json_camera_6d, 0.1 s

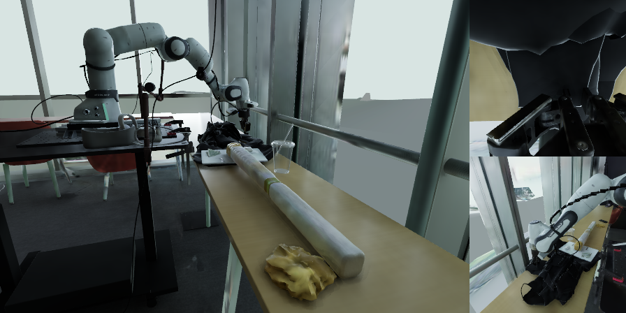R 73 -139 1614, 11 94 32, -27 -28 92, 18. Camera 372, 0 -96 -28
{"arm": {"position": [0.073, -0.139, 1.614], "rotation": [-0.957, 0.187, -0.222, -0.268, -0.277, 0.923], "gripper": 0.018}}

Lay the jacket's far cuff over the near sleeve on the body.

{"arm": {"position": [0.086, -0.167, 1.610], "rotation": [-0.947, 0.247, -0.203, -0.269, -0.268, 0.925], "gripper": 0.000}}
